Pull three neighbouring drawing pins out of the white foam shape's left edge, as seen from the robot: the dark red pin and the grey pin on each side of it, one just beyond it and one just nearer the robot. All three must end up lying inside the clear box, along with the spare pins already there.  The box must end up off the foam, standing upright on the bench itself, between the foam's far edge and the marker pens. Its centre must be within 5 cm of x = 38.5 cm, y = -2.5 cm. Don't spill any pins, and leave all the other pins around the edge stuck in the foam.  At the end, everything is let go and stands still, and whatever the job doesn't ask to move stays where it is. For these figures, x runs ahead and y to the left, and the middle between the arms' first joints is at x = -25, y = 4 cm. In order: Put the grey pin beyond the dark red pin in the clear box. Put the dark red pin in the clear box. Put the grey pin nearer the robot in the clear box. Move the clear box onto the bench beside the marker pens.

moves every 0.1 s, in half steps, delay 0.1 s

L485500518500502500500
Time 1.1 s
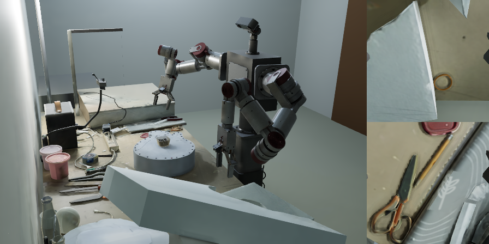C520 R466683808475596488416484551082e484639865 L544682588498600501463498593082e583635562

R499498496 L473502539500506500500
R499498496 L451500565499512502500e444478520
L433500584499514502500e430468530
L423498595499516504500
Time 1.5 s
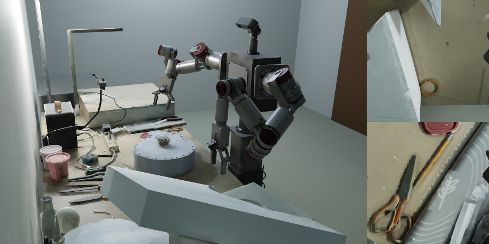C520 R466683808475596488416484551082e484639865 L536682598497600501466498594082e575634566

L417498604499518504500
L415498610499518504500
L415498610499518504500e420468575
L415502610499518504500e427466578
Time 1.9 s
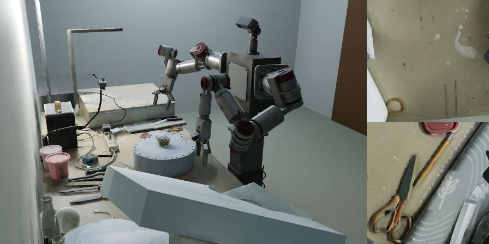C520 R466683808475596488416484551082e484639865 L519682618495600501476498597082e558630579

L415504605498516506500
L418510609497516503500
L420514609497518503500
L420520609499516504500
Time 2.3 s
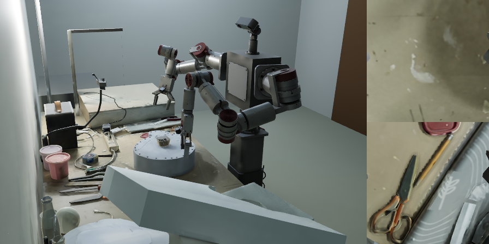C520 R466683808475596488416484551082e484640865 L501684639492600500486499599082e545624596

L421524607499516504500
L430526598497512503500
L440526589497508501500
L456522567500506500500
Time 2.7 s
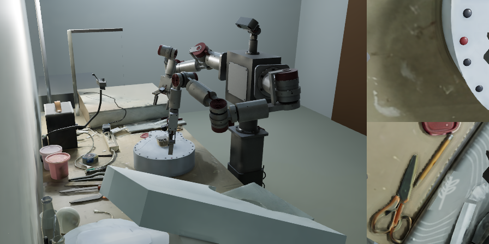C520 R466683808475596488416484551082e484640865 L484690659490599500495499600082e539619616

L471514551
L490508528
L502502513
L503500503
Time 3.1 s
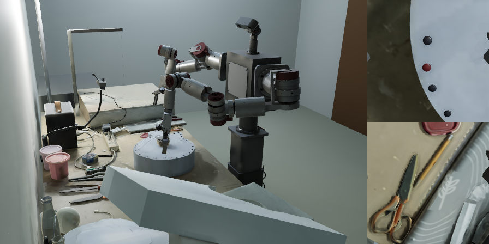C520 R466683808475596488416484551082e484640865 L479692667489599501497499600082e538616628

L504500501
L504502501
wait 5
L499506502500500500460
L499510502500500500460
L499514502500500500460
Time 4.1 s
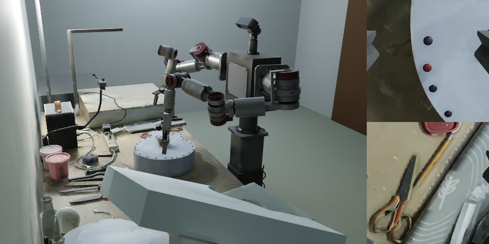C520 R466683808475596488416484551082e484640865 L479693667489599501497499600062e538616629

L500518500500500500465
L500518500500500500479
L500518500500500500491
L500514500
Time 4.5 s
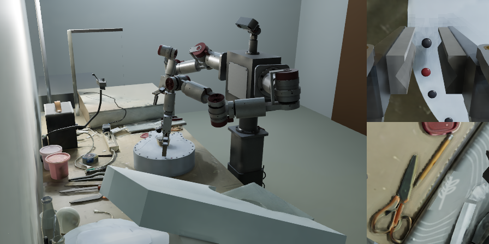C520 R466683808475596488416484551082e484640865 L479696667489599501497499600018e538618629

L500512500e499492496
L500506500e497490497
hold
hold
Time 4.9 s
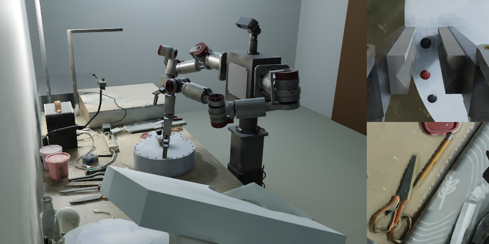C520 R466683808475596488416484551082e484640865 L479698667490599500498499600018e538618628

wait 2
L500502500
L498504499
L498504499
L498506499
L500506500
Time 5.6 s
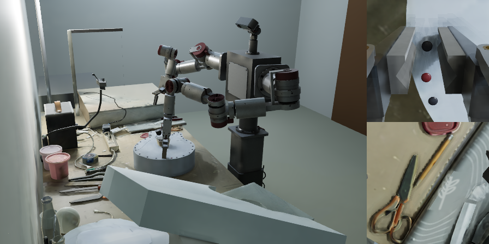C520 R466683808475596488416484551082e484640865 L478699667489599501497499600018e538618628

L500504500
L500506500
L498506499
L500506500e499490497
